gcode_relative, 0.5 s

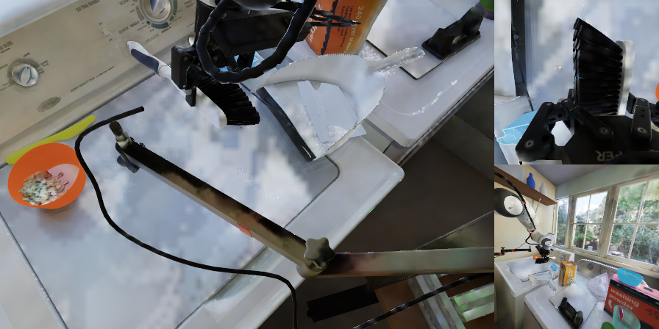R 525 -425 94, 25 16 -95, 91 30 29, 71. Camera 566 -62 533, -13 -44 -89, -96 28 0

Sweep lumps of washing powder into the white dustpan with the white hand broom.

G91 G1 X-21.9 Y6.1 Z-27.9 A3.6 B-7.1 C-1.7 S31.8
